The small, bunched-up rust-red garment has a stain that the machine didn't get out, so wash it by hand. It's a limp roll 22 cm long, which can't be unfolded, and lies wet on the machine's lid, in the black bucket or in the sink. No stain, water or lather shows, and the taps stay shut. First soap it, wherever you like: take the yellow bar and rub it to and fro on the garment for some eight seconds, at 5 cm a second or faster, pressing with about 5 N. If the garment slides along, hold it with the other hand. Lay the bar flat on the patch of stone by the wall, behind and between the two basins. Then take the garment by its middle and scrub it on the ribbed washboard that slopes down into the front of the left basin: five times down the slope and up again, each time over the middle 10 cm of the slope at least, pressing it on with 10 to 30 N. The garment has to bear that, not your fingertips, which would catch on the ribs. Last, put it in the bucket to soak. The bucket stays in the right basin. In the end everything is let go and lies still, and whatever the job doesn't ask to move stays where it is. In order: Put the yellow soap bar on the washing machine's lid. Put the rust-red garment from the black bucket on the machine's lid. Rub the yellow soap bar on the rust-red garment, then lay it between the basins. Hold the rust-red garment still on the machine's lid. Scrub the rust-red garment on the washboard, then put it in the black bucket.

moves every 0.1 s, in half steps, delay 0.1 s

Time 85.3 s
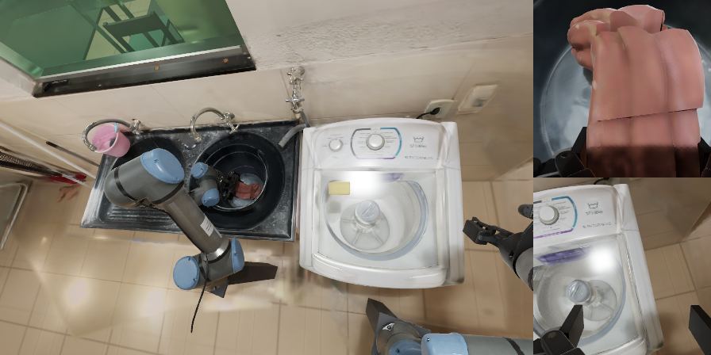C565 R580673273514587548595502469087 L372817351524597496468505406078

hold
hold
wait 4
L500486500
L502474500
L502466498498500502490
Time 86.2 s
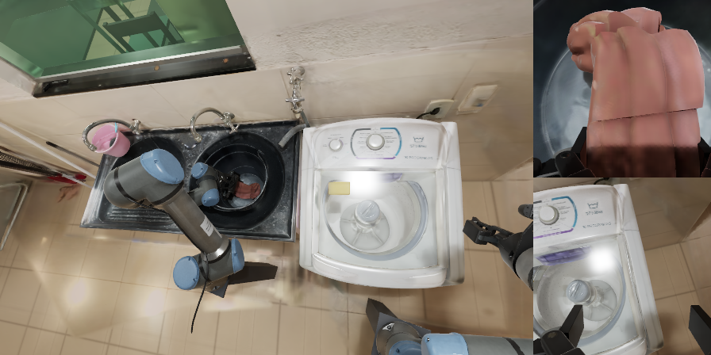C565 R580673273514587548595502469087 L372816350524597497467505406078

L502476498
L502476498
L502472500
L502466498498500502490
L502474496
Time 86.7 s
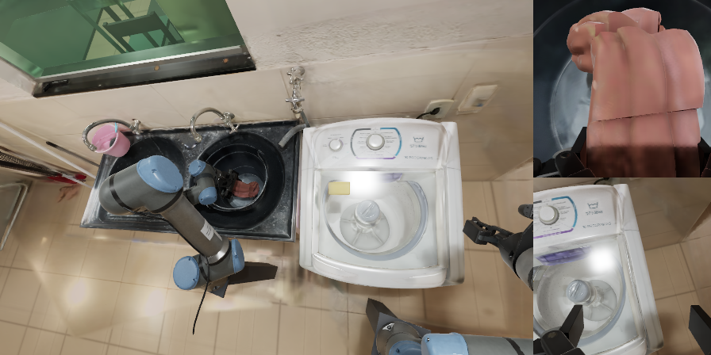C565 R580673273514587548595502469087 L373809350523597496467504406078

L502476498498500504490
L502472500
L502468498498500502490
L500474498
L502474498498500502490
